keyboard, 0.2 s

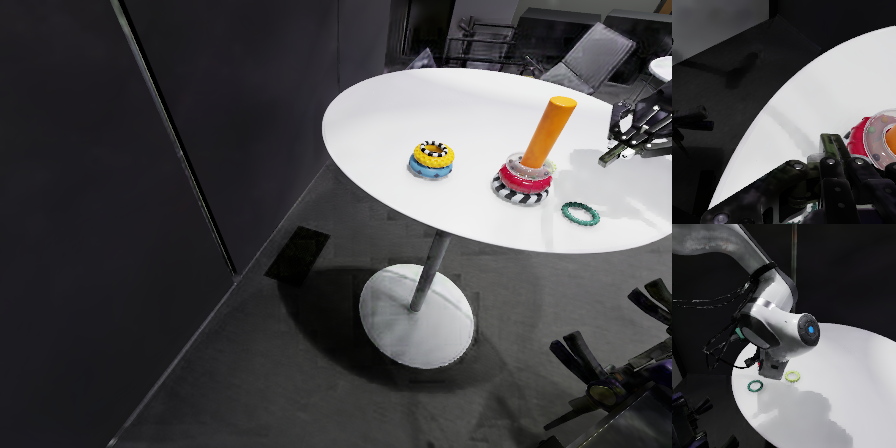R 454 279 421, -71 64 -30, -42 -5 90, 3. Camera 403, 0 72 69, 100 0 0

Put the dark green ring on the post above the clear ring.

> d4 f21 s2 l1 z41
